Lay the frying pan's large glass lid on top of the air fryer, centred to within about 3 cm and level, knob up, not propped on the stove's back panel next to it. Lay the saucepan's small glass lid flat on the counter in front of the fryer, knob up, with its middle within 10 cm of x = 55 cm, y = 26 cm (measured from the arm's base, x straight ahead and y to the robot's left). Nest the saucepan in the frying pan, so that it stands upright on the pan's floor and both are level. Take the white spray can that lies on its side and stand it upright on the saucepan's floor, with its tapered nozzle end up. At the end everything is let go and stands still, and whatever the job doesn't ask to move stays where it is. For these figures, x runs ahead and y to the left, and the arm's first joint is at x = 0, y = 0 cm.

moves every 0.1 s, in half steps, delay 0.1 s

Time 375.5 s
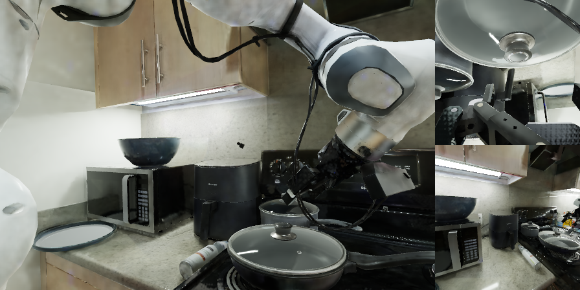C500 R542533383456569558419497442087e463439319

R517496504507496500500
R513492506507496500500
R510490507507496500500
R508490505506498499500
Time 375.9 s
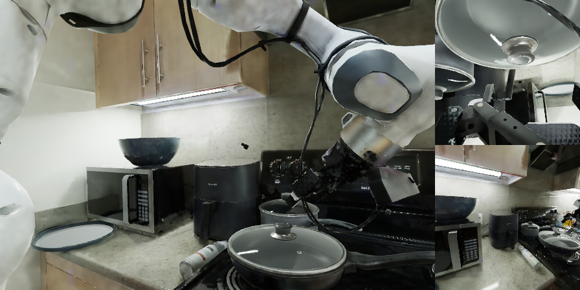C500 R543534383456568558419498441087e465440320

R509490504506498499500
R508492503
R505496503
hold
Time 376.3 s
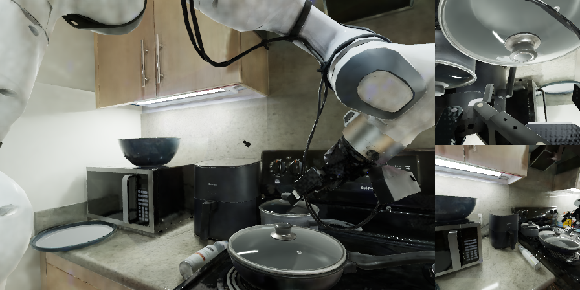C500 R544533383456567559419499441087e466441321

hold
hold
hold
hold
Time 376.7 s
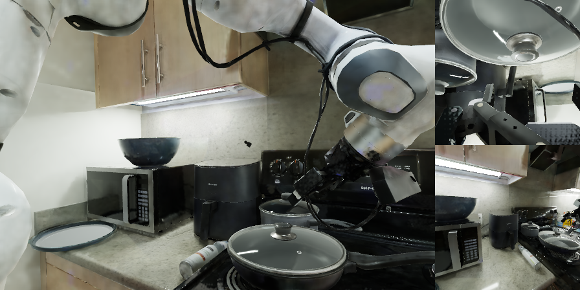C500 R544533383455567560420499440087e467441322

hold
R491522511507500504500
R481546526515500510500
R474566533519500515500
R468580534518500516500
R468576531517500514500
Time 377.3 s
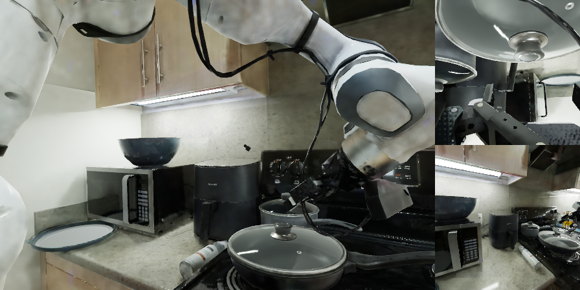C500 R541539388452559565420500440087e469444325

R470566531514500512500
R473550527511500509500
R474536526510500507500
R473526523507500504500
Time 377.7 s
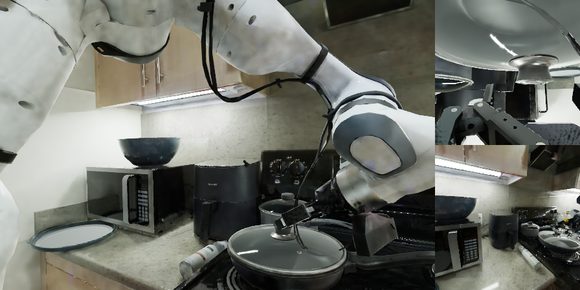C500 R538548393449552568420499440087e473448329

R474518521
R481510511502502501476
R485504505502502501476
R491502499500502500479
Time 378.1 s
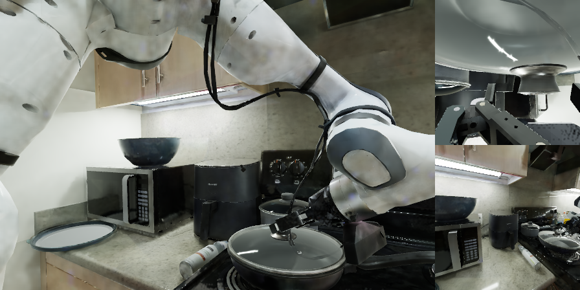C500 R536551396447550569420499440079e474450331

R492502497500502500490
R492502497
R492502497
R492502497
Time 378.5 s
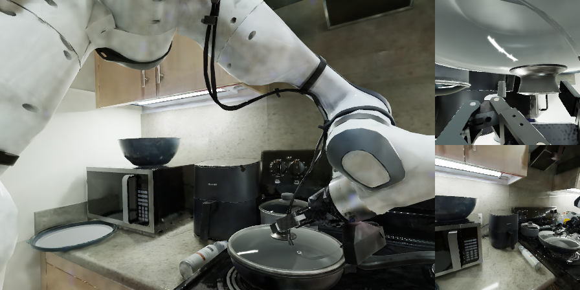C500 R536551396447549569420499440063e474450331

R494500498
R496498499
R497496501
R499496502
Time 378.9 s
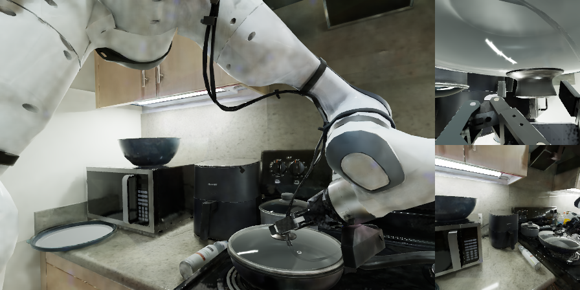C500 R535551396447549569420499440063e474450331

R499496502499502497460
R499498502499500497460
R497498501498500499460
R497500501498500499460
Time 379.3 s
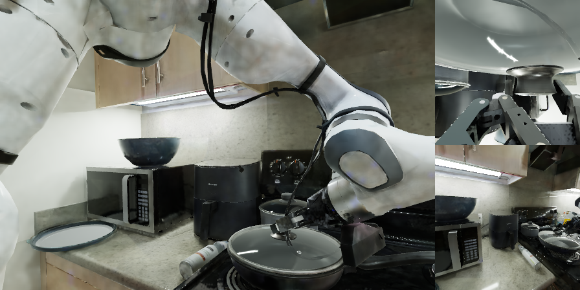C500 R535551396448549570420500441047e473449330

R497502501498500499460
R497502501500500500460
R498502499500498500460
hold
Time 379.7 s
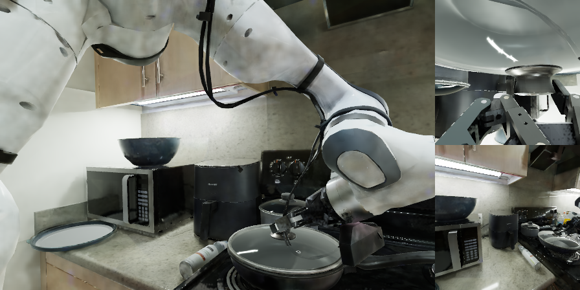C500 R535551396449550570419500441047e473448330

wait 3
R500488500
R500474500
R500458500
R500440500
R503422499
R504408498
R506420499
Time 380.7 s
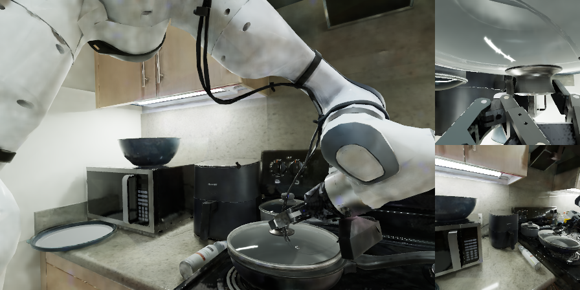C500 R534546396448550569421501439047e472447328

R504436498
R504456498497504505490
R502468497497502505490
R502472497497502505490
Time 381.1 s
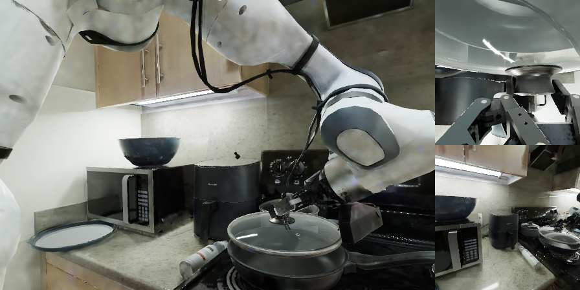C500 R534542396448550569420502439047e470445326

R504472498497502505490
R503474499
R503476499
R500484500
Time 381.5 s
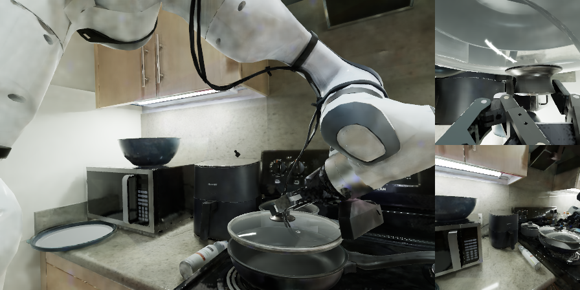C500 R535539396449551569420500441047e469444325

R500492500
hold
R500504500
R500506500
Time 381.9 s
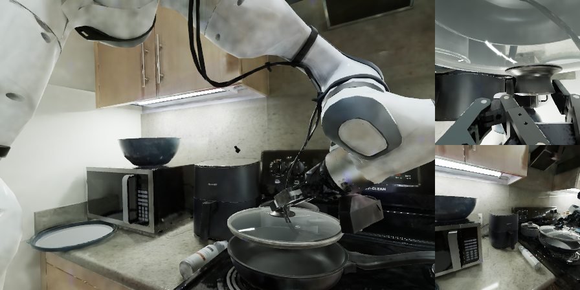C500 R535538396448550569420499440047e469444325

R502506501
R502506501
R502506501
R502506501
R502506501
R502504501
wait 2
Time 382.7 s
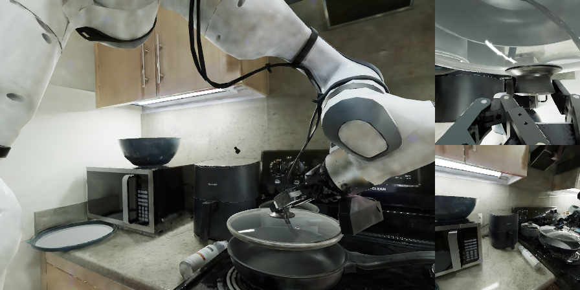C500 R534539396448550569420499440047e469444325

hold
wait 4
R475474524503516499490
R448446550503530499490
R423420574503544499490
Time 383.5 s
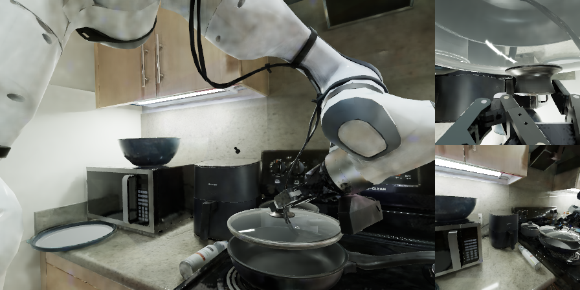C500 R534538398451551570418499443047e466442322

R399396582503552502490
R385382578505556503490
R380382567507558504490
R381386558507558504490
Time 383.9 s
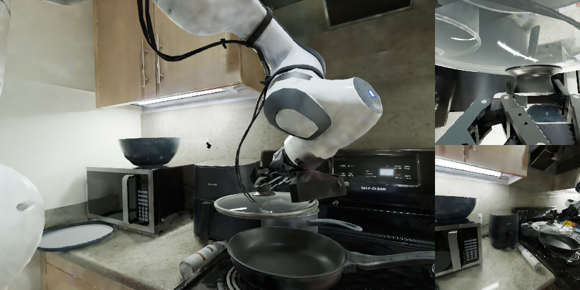C500 R523524414470552580407501464047e453434309

R383394550507558504490
R392404551505554503490
R403412554503552502490
R424430553502546501490
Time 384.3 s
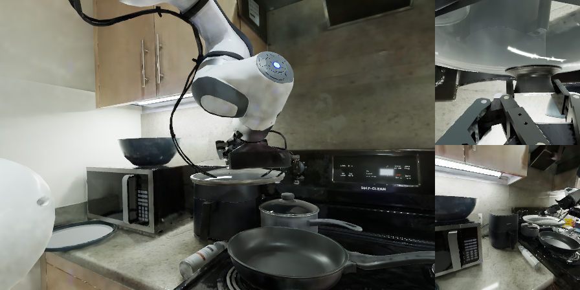C500 R510511425488550586401500486047e443431294

R445446555500540500490
R467462547499532502490
R487470556498528499490
R500472569498528499490
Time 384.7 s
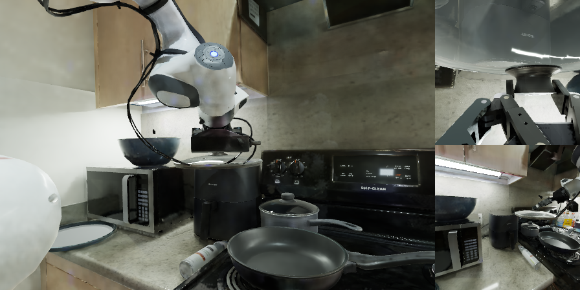C500 R498502436502549587400498503047e440431293

R508478575499526497490
R512488587498522496490
R519496596498520496490
R525498597498520496490
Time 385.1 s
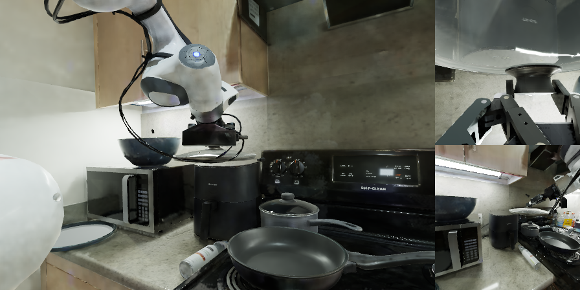C500 R497499447508549587401498511047e440431302

R529500602498518496490
R531502606498518496490
R533500607499516494490
R530500579499514494490
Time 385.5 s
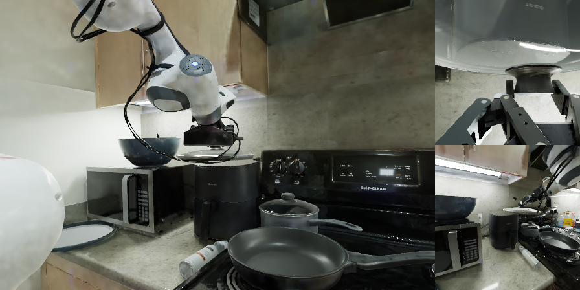C500 R498499459511550586401497515047e441433313

R530498579500514493490
R530496582498514492490
R530494593498514492490
R524494573500512493490
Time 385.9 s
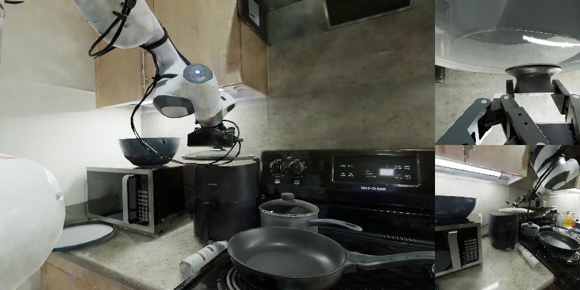C500 R500500472514551585402497518047e443437325

R523496577500514493490
R526496584500514493490
R529492595501516491490
R526492574503514492490
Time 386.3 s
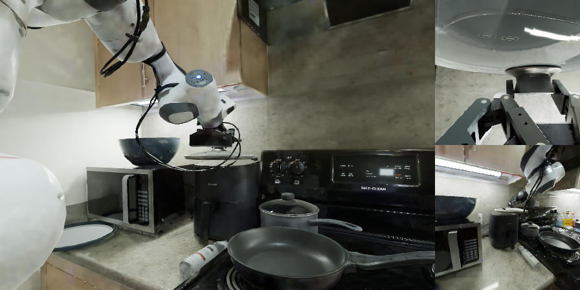C500 R501501482515552584402497520047e443440334

R527492580504514491490
R530490586504514491490
R531488592504514491490
R528492597505512492490
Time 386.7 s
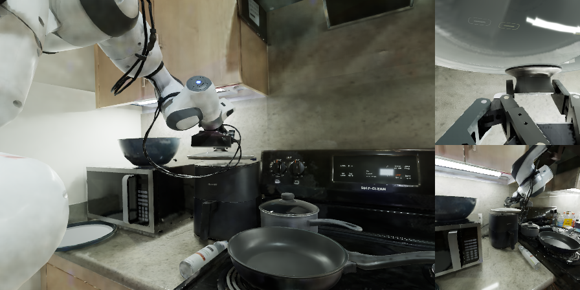C500 R504502494519552583403497524047e443447344

R524496592504510493490
R522496584504508493490
R519492563504508493490
R517492551504506493490
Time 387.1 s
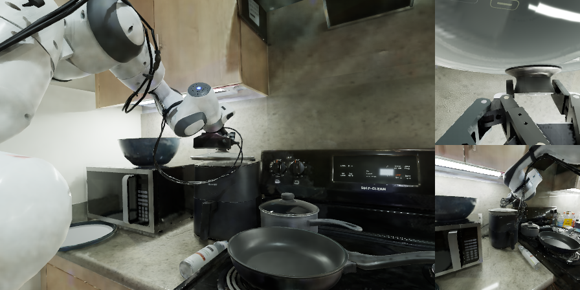C500 R505503505521552582404497527047e442454353

R515492543504506493490
R513494539503506492490
R511496534503506492490
R510496528503504492490
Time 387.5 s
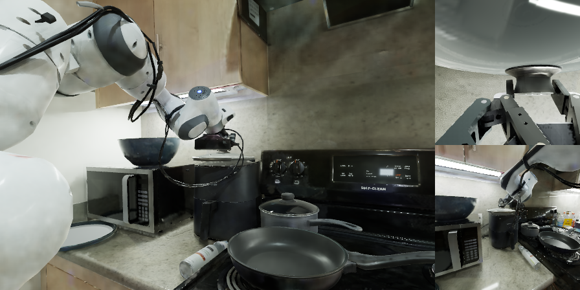C500 R506504509523552582404497528047e442459357

R509500523504504493490
R510504518503504495490
R510508514503504495490
R511510512503504495490
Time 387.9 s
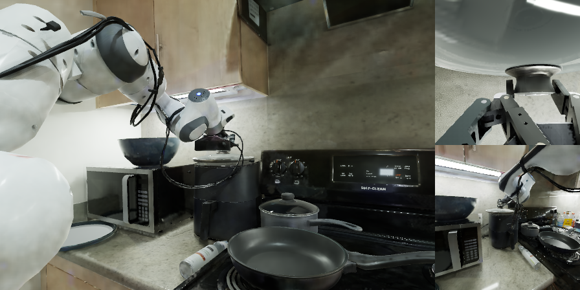C500 R506505512523551583404498528047e442461359

R513508509503504495490
R514504507503504495490
R513504506503504495490
R514502504502504497490
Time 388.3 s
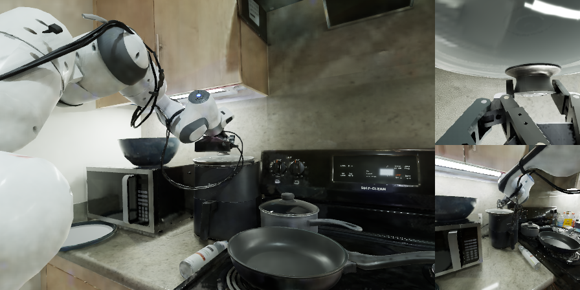C500 R506506512523551583404498528047e442462360

R514502504502504497490
R512502503502504497490
R512502503502504497490
R511502502502504497490
R508502503
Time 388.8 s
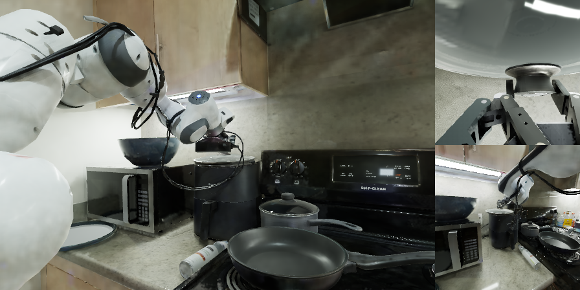C500 R507506513524551583404499529047e442463361

hold
hold
hold
hold
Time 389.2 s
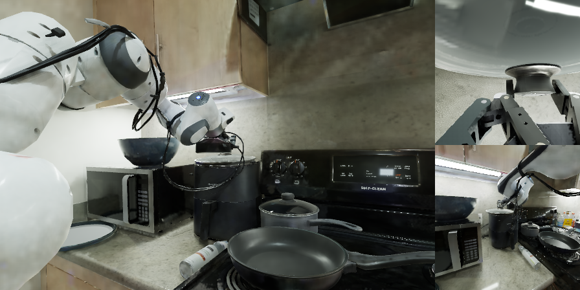C500 R508506513526550583405499530047e442464361

hold
R499500497500500500540
R499500497500500500540
R499500497500500500540
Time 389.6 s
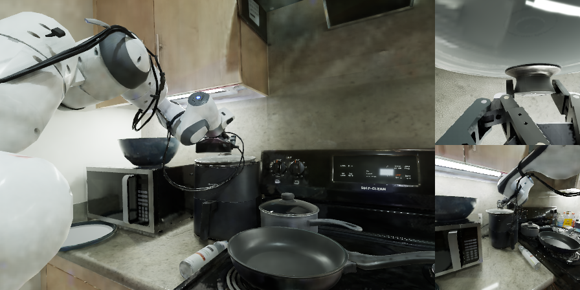C500 R508506513526550583405500530050e442464361

R497506498498498499533
R494508498497498501524
R494508498497498501514
R497506498497500501505
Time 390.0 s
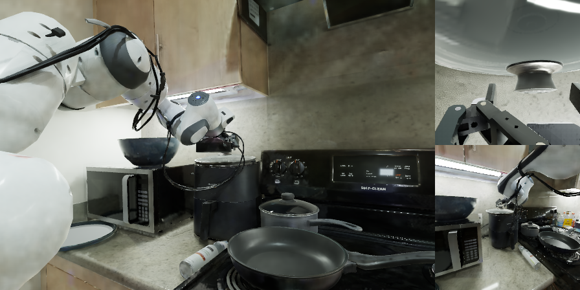C500 R508505513526549583405500530085e442464361

R497506498
R497506498
R498506496
R498506496
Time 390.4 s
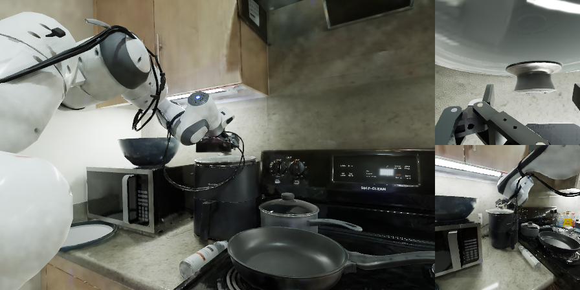C500 R508505513526550583405500530087e442464361

R498504496
R498502496
hold
R493488471
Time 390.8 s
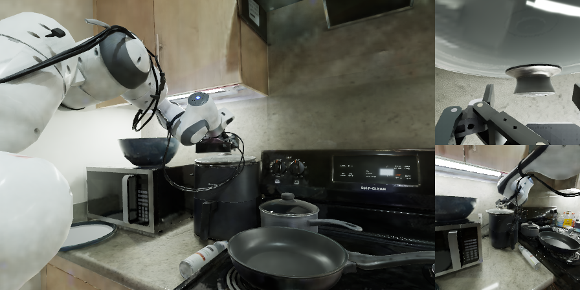C500 R508506513526550583405500530087e442463361

R487478444
R487476444
R488468423500496500500
R488468409498494499500
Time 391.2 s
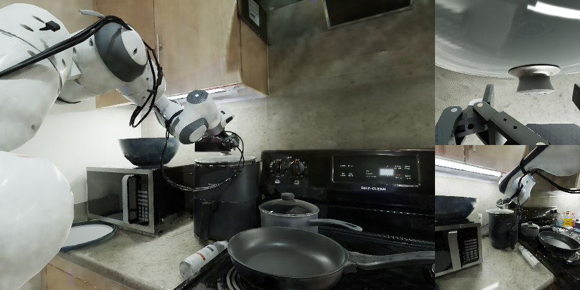C500 R508504508526551582405499531087e442459357

R488474416498492499500
R492476406498492499500
R498478401498490499500
R500480405498490499500
